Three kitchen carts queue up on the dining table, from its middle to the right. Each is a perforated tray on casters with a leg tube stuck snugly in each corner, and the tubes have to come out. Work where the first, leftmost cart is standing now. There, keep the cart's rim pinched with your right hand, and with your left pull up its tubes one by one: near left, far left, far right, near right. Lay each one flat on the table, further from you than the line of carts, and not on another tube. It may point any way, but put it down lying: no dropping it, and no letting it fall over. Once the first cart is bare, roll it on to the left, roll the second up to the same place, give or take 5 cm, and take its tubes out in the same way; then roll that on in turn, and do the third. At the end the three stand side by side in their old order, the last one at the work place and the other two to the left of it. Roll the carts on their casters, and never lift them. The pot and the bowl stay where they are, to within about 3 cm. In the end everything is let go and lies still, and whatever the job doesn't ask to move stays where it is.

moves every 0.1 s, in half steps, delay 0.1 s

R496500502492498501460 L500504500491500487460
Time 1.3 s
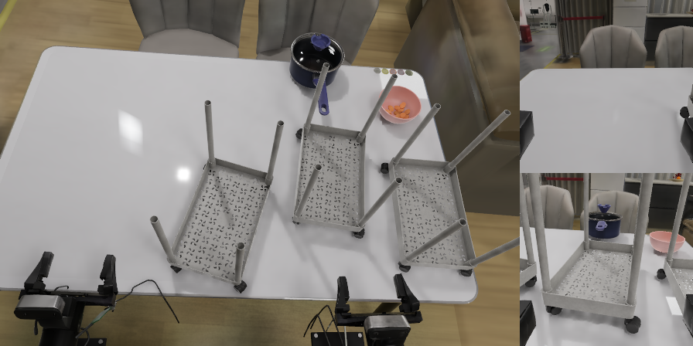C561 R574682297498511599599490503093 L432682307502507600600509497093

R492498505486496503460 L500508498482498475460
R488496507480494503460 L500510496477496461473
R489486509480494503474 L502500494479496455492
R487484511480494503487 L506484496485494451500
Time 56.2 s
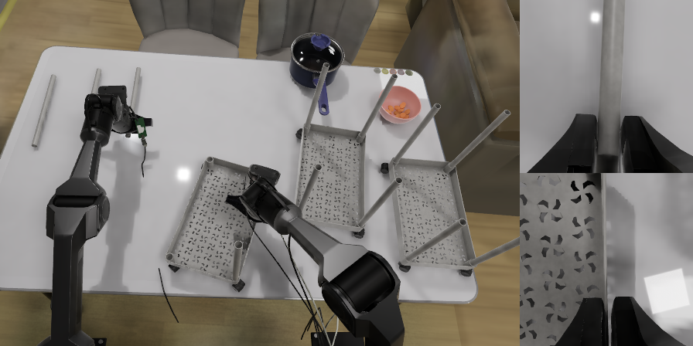C561 R523716341508597524596498473002 L430728407499593536600502498014

R506510494 L502514496496500498505
R506510494 L502516494
R506510494 L503516492
R506510494 L501512492
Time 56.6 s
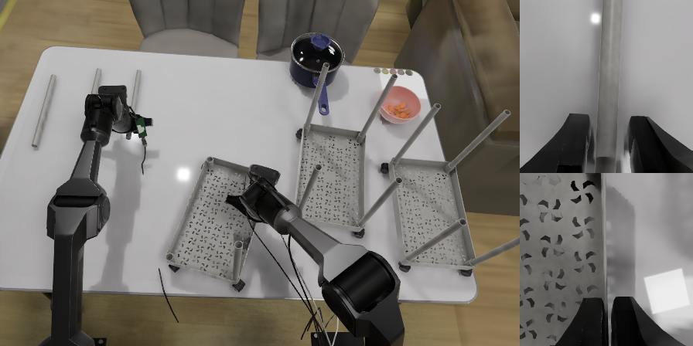C561 R523716341508597524596498473002 L430728408499593537600502498022

R506510494 L501500492498500500500
R506510494 L502488494502500500500
R506510494 L501470488508500499500
R506510494 L501456484516500499500
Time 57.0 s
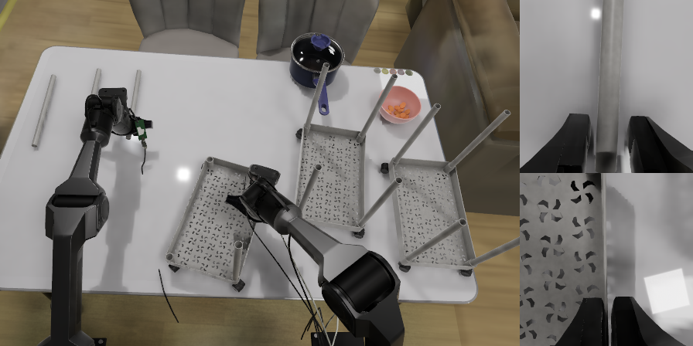C561 R523716341508597524596498473002 L430729406498594535600502498022

R506510494 L521440479515490489500
R506510494 L542432475511480477500
R506510494 L558434468504474468511
R506510494 L572442463500474464511
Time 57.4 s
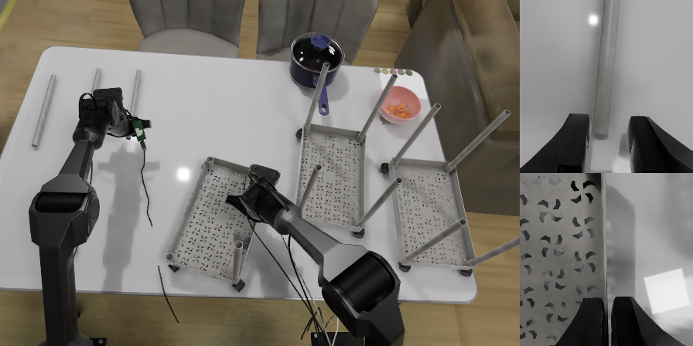C561 R523716341508597524596498473002 L433721401501592539600497505024

R506510494 L570454467498478468506
R506510494 L570458465496480468512
R506510494 L572460461494480468512
R506510494 L570462459492482468506
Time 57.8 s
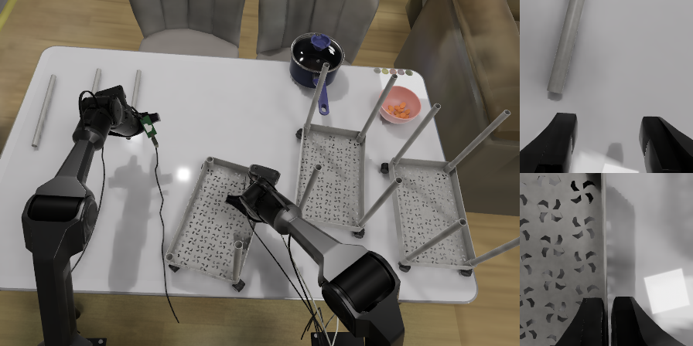C561 R523716341508597524596498473002 L443713396511592538597481518040

R506510494 L571464453490482469508
R506510494 L573464447488482467508
R506510494 L571468447488482469500
R506510494 L571468445486480467500
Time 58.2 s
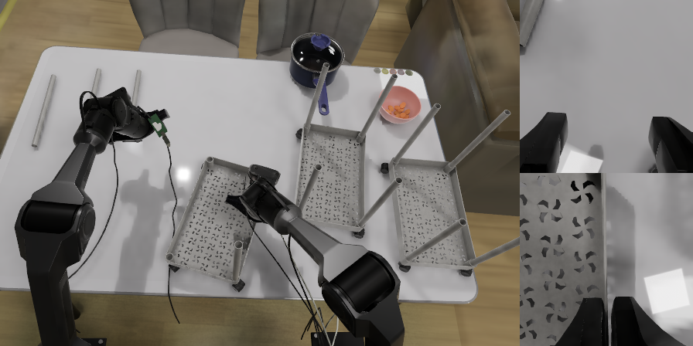C561 R523716341508597524596498473002 L454705389520591537590468529050

R506510494 L570468441484480467500
R506510494 L564472444484482469500
R506510494 L562472442482482469500
R506510494 L564474438480482467500
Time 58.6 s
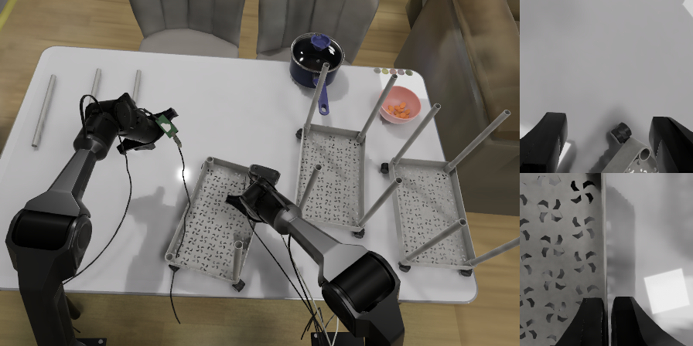C561 R523716341508597524596498473002 L463698381530589535581457540051

R506510494 L558478440480484469500
R506510494 L560478436478484469500
R506510494 L560478432476482467500
R506510494 L556482434476484469500
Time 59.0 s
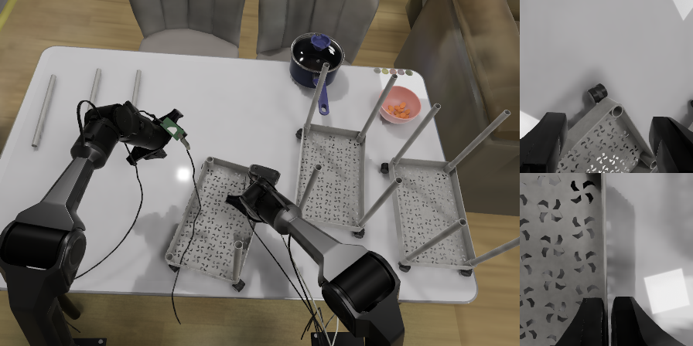C561 R523716341508597524596498473002 L471691372538586532570450551051

R506510494 L556482432474484470500
R506510494 L557484428472484470500
R506510494 L554488432474484470500
R506510494 L553486428472484470500
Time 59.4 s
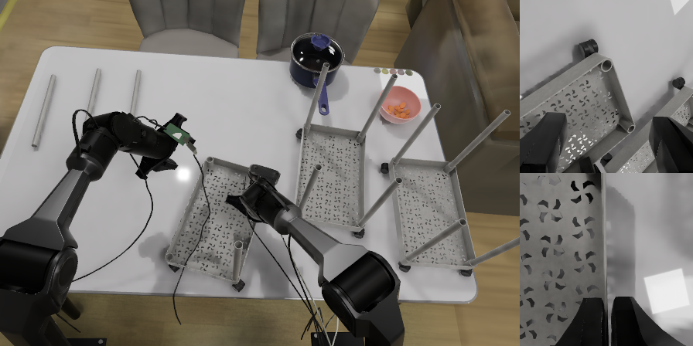C561 R523716341508597524596498473002 L479685362547583529558446561051

R506510494 L555486424470484468500
R506510494 L552490433470486472500
R506510494 L549490429468486470500
R506510494 L551490423464486470500
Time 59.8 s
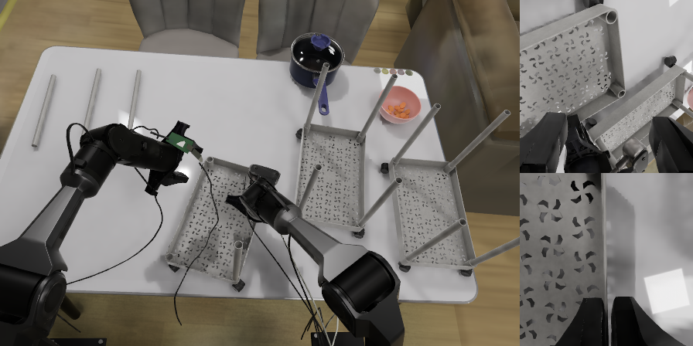C561 R523716341508597524596498473002 L485679352555579527545445571051

R506510494 L547494429464488472500
R506510494 L547494425462488470500
R506510494 L547494421460488471500
R506510494 L543498427462490472500
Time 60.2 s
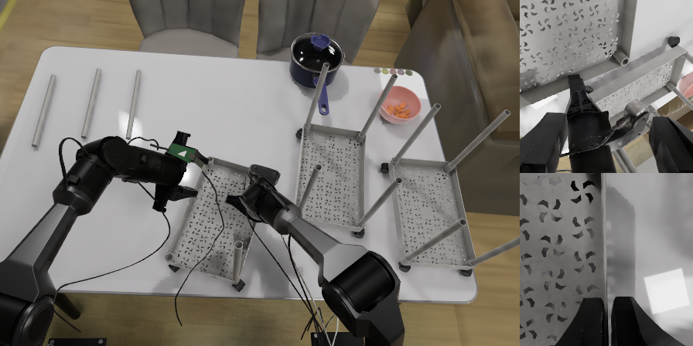C561 R523716341508597524596498473002 L490673342562575523532449580051

R506510494 L543496423460490473500
R506510494 L543496417456488471500
R506510494 L541500425458490473500
R506510494 L539500423456490473500
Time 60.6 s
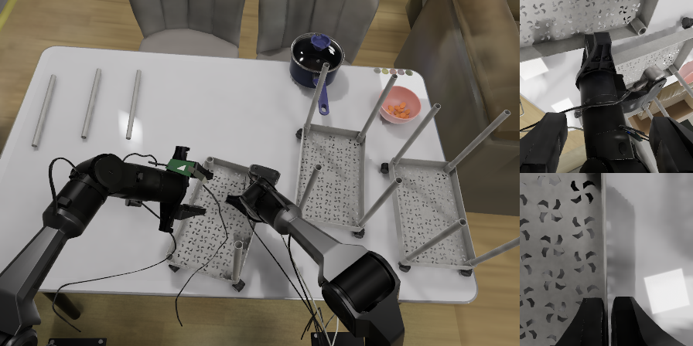C561 R523716341508597524596498473002 L494668330569569519520456587051

R506510494 L539498419452492473500
R506510494 L537502427454492475500
R506510494 L535500426454494475500
R506510494 L534502430454494475500
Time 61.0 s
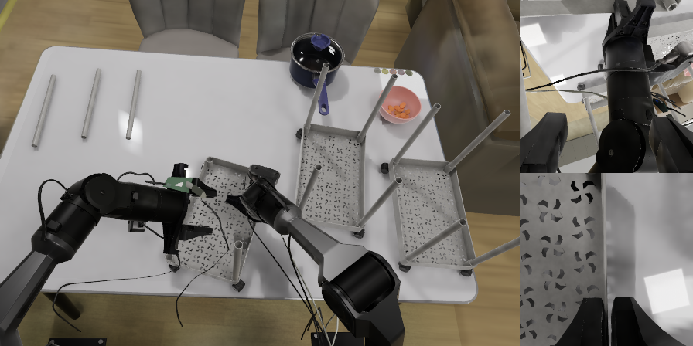C561 R523716341508597524596498473002 L497664319576564515510466594051

R506510494 L532502434454494477500
R506510494 L529506450459496481500
R506510494 L525508456461498483500
R506510494 L525510460463500484500
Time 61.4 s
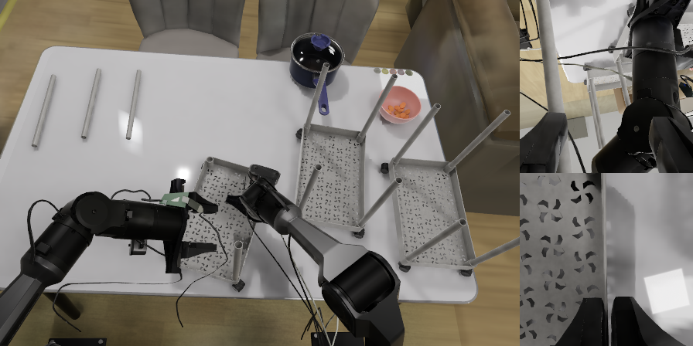C561 R523716341508597524596498473002 L499661311580558512503475597051

R506510494 L526512462463500486500
R506510494 L526512468465500486500
R506510494 L524512472465500488500
R506510494 L524512474465500488500
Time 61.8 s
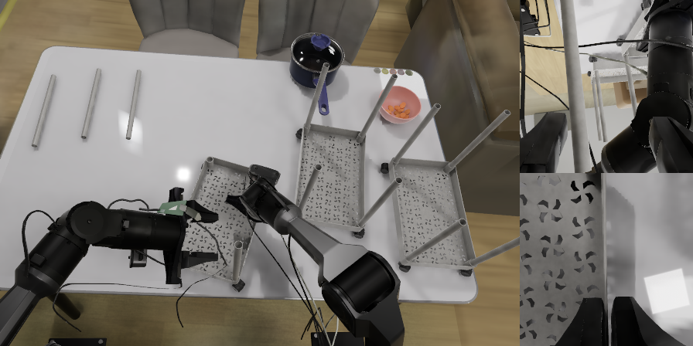C561 R523716341508597524596498473002 L499660307582556511500481598051

R506510494 L524512474467502488500
R506510494 L524512472467502488500
R506510494 L523514476469502488500
R506510494 L523514484469502490500
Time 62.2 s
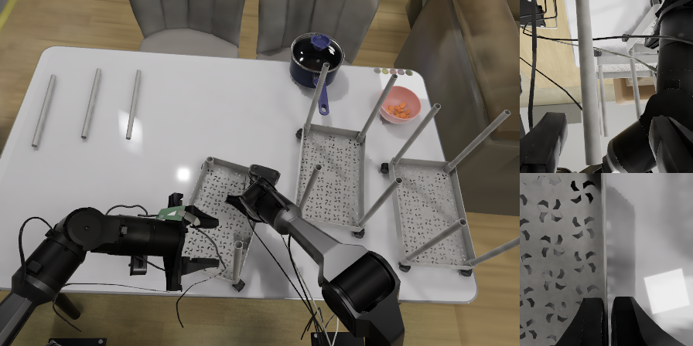C561 R523716341508597524596498473002 L500659304584554510498485599051

R506510494 L521516491471502492500
R506510494 L522516493474504494500
R506510494 L522516493474504494500
R506510494 L522516493474504494500
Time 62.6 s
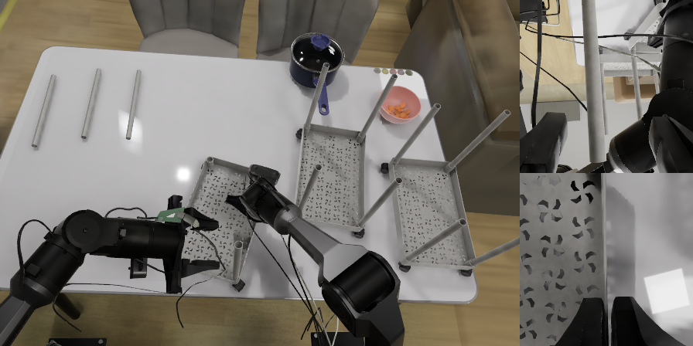C561 R523716341508597524596498473002 L500659303584553509498487599051

R506510494 L520514495478502493500
R506510494 L514510497484502495500
R506510494 L508506497492502497500
R506510494 L504504498
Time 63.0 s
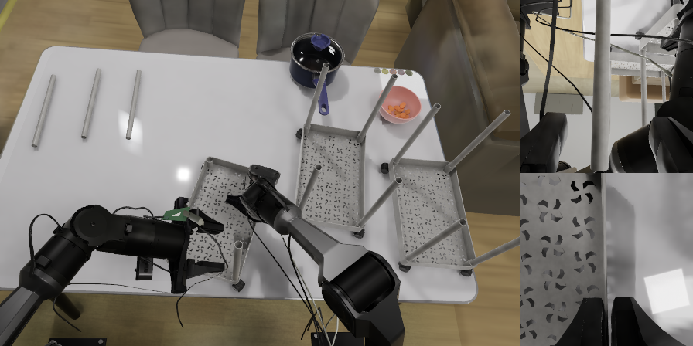C561 R523716341508597524596498473002 L502660303586551503498496600051

R506510494
R506510494
R506510494
R506510494
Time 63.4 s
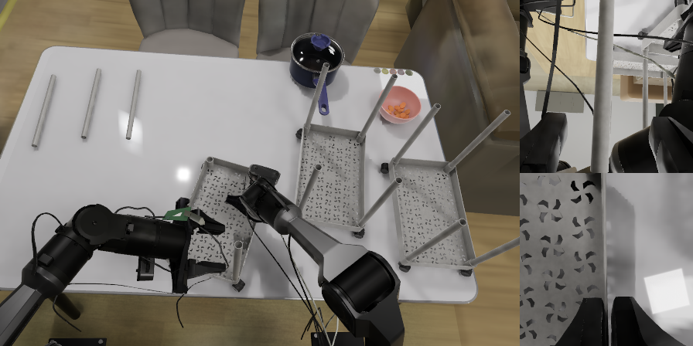C561 R523716341508597524596498473002 L503661302586551502499498600051

R506510494 L524500498500504502500
R506510494 L544498497500506500500
R506510494 L540496503
R506510494 L533494510504500500489
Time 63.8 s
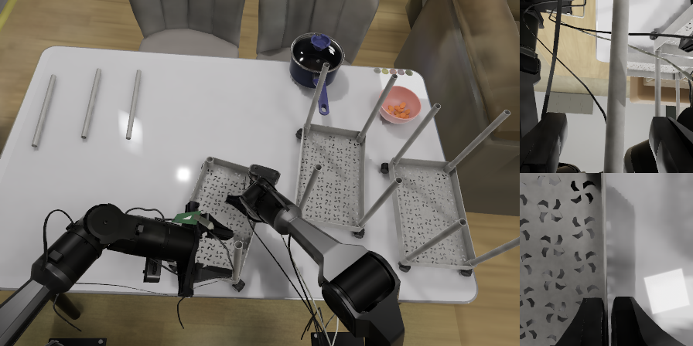C561 R523716341508597524596498473002 L507662300586551497504500600051

R506510494 L531492512504500500489
R506510494 L521490511504498500460
R506510494 L511490511504496500460
R506510494 L503490512504496500475
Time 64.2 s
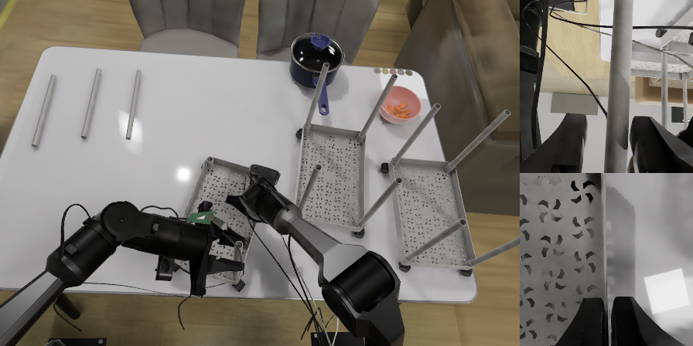C561 R523716341508597524596498473002 L511662300586551495506500600020

R506510494 L500490506504498500487
R506510494 L500490506504498500488
R506510494 L500490504504498500488
R506510494 L500484504
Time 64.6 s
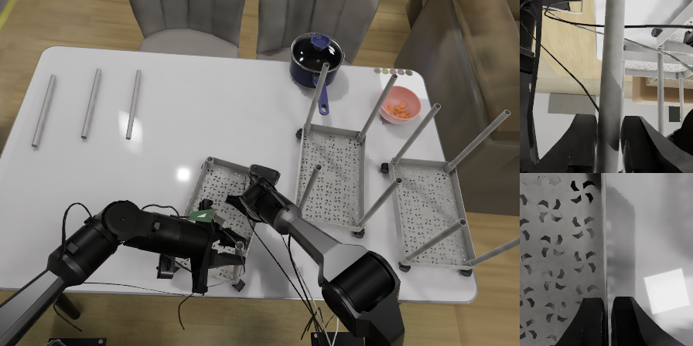C561 R523716341508597524596498473002 L511662301586552496505499600013

R506510494 L500476504
R506510494 L500466504
R506510494 L498460500
R506510494 L498460498
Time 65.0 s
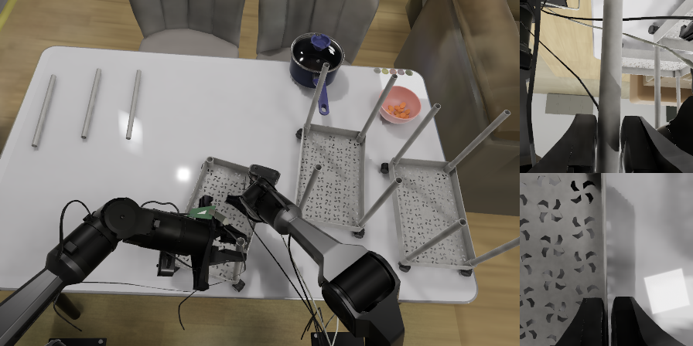C561 R523716341508597524596498473002 L512659302585552497504499600013

R506510494 L498462498
R506510494 L496476496
R506510494 L496486496
R506510494 L496492498
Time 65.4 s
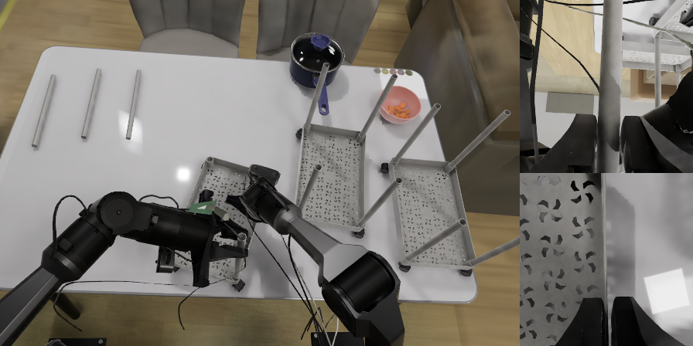C561 R523716341508597524596498473002 L512654302586552497504499600013

R506510494 L496492498
R506510494 L496494498
R506510494 L496494498
R506510494 L496496500
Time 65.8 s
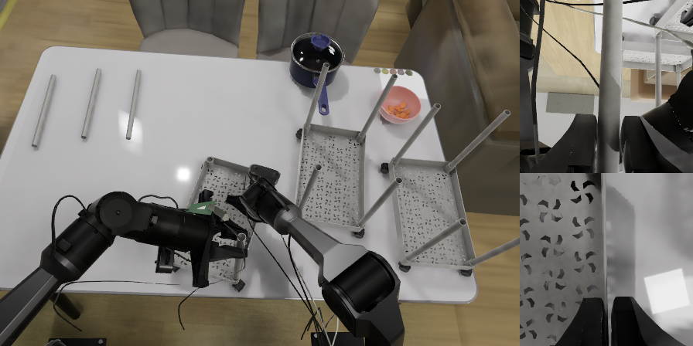C561 R523716341508597524596498473002 L512654302586552497504499600013

R506510494
R506510494
R506510494
R506510494
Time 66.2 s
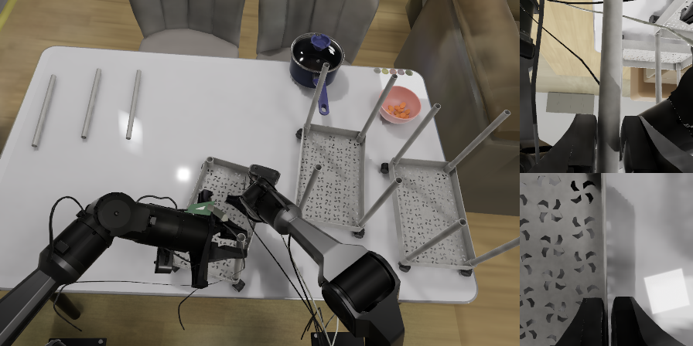C561 R523716341508597524596498473002 L512653302586551497504498600013

R506510494
R506510494
R506510494 L493492512512502505490
R506510494 L486482527527504510490
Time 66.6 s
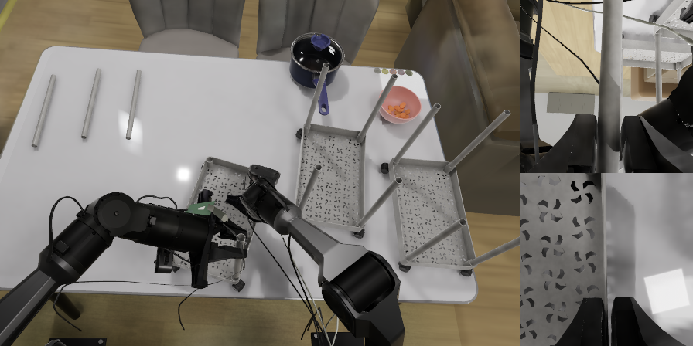C561 R523716341508597524596498473002 L512653302586552498505497600013

R506510494 L477484548539508517490
R506510494 L472492562543508521490
R506510494 L471510576542508525490
R506510494 L470522586540506529490
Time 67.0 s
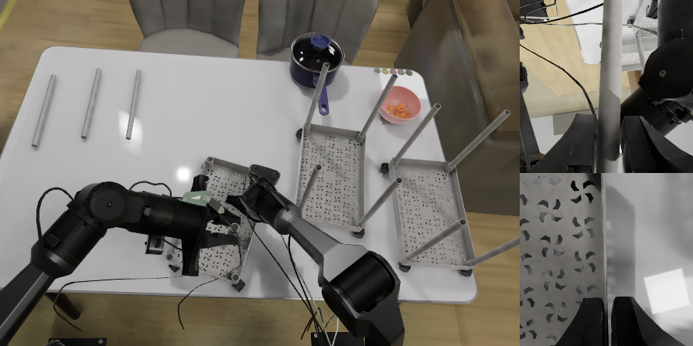C561 R523716341508597524596498473002 L508651308581559504511478597013

R506510494 L478520566527504522490
R506510494 L478522568525506520490
R506510494 L479524576527508522490
R506510494 L479524574527506520490
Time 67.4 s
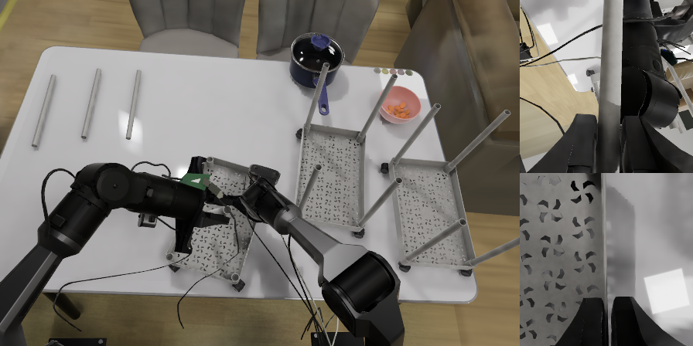C561 R523716341508597524596498473002 L504654318573567510519465592013

R506510494 L477528578527508522490
R506510494 L475528582530508524490
R506510494 L475526582529510522490
R506510494 L473528582528512524490
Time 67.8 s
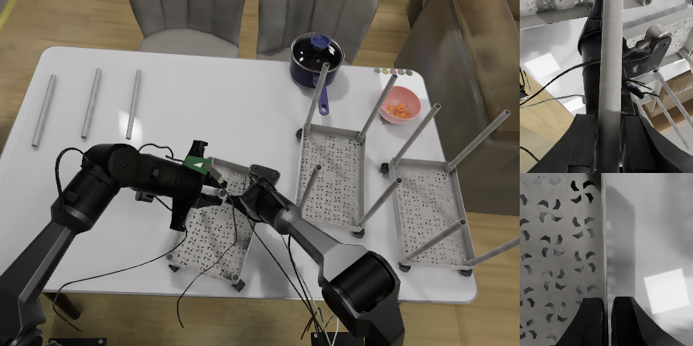C561 R523716341508597524596498473002 L501660329566574515529457586013

R506510494 L474530586528512524490
R506510494 L471530584528512526490
R506510494 L469532584528514526490
R506510494 L468532586530514526490
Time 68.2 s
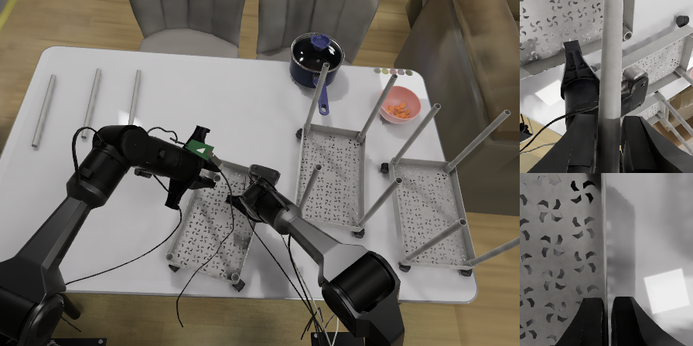C561 R523716341508597524596498473002 L497667341558579518541452578013

R506510494 L467530584530514526490
R506510494 L468528586530514528490
R506510494 L466524590532514528490
R506510494 L466522588532514526490
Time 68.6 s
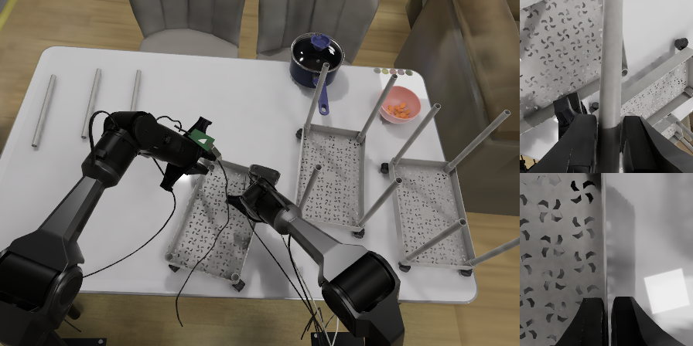C561 R523716341508597524596498473002 L493675352550585520554452569013

R506510494 L462522589534514526490
R506510494 L462520591534516528490
R506510494 L462514589536516528490
R506510494 L460512589536516530490
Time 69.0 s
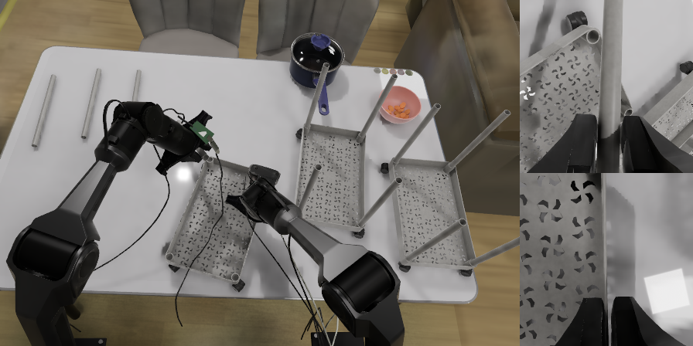C561 R523716341508597524596498473002 L488684364541588523566454559013

R506510494 L458510591536516530490
R506510494 L460504589536516528490
R506510494 L458502589538516530490
R506510494 L456500589538518532490
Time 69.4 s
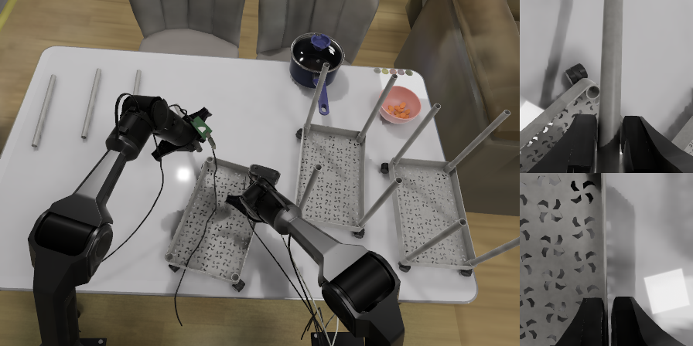C561 R523716341508597524596498473002 L483693375532591527577458547013

R506510494 L457494585538516530490
R506510494 L456490587538518530490
R506510494 L454488591540518531490
R506510494 L457480583538518530490
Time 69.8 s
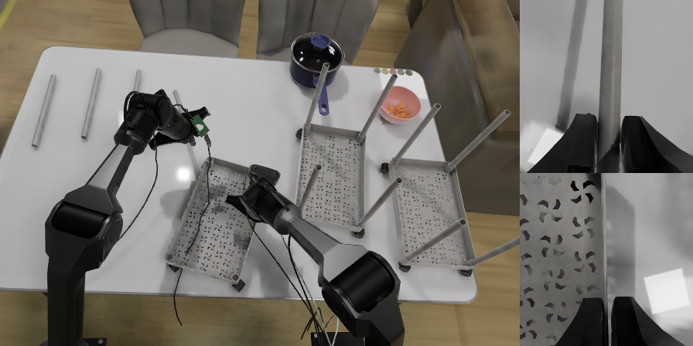C561 R523716341508597524596498473002 L478701386524592532587465535013

R506510494 L453478585540518533490
R506510494 L452476589542520535490
R506510494 L457466579540518531490
R506510494 L457462577540518531490
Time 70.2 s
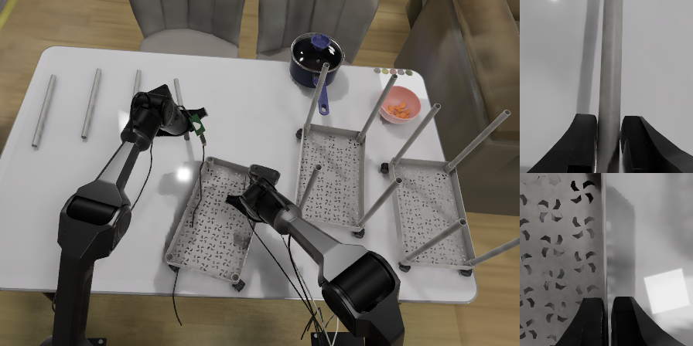C561 R523716341508597524596498473002 L473710396516591538594474523013

R506510494 L461454573540518529490
R506510494 L463448573540516529490
R506510494 L468440562536514526490
R506510494 L470436556536512524490
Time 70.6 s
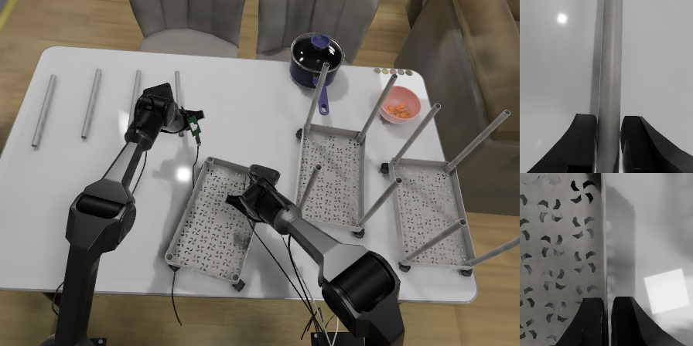C561 R523716341508597524596498473002 L468716403510590543598484512013

R506510494 L473432550533512522490
R506510494 L473428550533510520490
R506510494 L475424550533510520490
R506510494 L475422548533508518490
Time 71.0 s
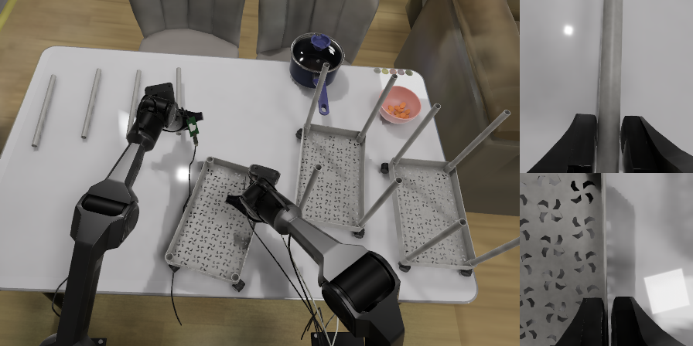C561 R523716341508597524596498473002 L466719406506589546599490506013

R506510494 L475422546533508518490
R506510494 L475422544533508518490
R506510494 L479420543533508518490
R506510494 L481416539531506514490
